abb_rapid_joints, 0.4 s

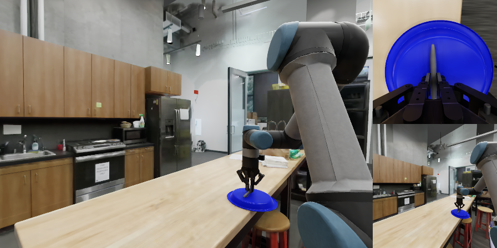R joints -235 -63 107 -133 -90 35, 438 -392 49, -1 1 -100, -100 1 1, 9. Camera 162 468 386, 61 -79 -4, -79 -61 2
MoveAbsJ [-235.0,-63.3,107.0,-133.3,-90.2,35.4], vmax, fine, tool0;
g_MoveTo 9.3;

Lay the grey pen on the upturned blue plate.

MoveAbsJ [-235.0,-63.4,107.2,-133.4,-90.2,34.9], vmax, fine, tool0;
g_MoveTo 32.4;
